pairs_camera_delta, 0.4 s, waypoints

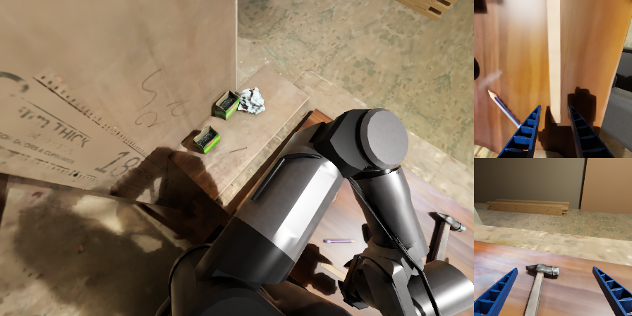R 665 265 505, 40 -74 54, 91 41 -12, 101. L 295 322 570, 8 40 91, -53 79 -30, 38. Camera 726, 0 -29 -96

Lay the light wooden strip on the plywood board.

L: position x=+1 y=+14 z=+30 rotation rx=+0.0 ry=+0.2 rz=+0.5
